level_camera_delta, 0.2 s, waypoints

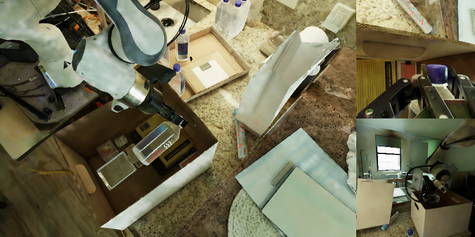R 5 628 315, 65 75 -10, 49 -52 -70, 29. Camera 883, 0 89 46, 100 1 0

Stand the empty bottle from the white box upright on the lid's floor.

R491438545502492491485
